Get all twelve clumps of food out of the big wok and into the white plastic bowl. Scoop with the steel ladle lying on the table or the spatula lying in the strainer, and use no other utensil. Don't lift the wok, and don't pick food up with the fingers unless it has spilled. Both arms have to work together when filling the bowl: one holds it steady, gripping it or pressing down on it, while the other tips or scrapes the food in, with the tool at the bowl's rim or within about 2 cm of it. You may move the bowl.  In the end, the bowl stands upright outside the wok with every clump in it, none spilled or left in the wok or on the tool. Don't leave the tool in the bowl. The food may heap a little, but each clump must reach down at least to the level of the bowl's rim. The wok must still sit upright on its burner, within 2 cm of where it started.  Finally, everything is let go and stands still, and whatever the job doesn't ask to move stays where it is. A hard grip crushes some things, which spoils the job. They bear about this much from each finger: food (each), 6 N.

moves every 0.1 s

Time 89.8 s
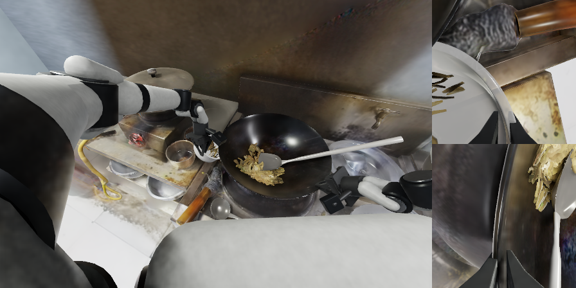C547 R584632320466582547453442566006e618521253 L483629353499594465436473428007e451532301

R494499488498508500495
R496500490498506500495
R497500491499505500495
R497500491499506499495
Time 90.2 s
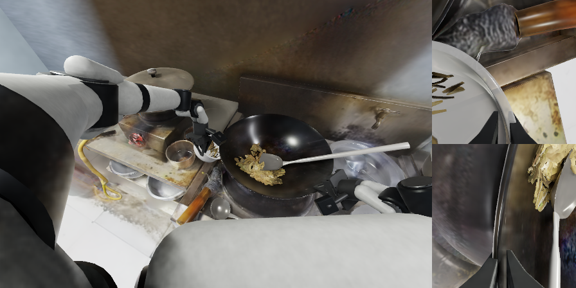C547 R582632317470582549458443570006e618520251 L483629353499594465436473428007e451532301

R497500491498506499495
R498500492498505500495
R500500493498504500495
R500499494499504500495
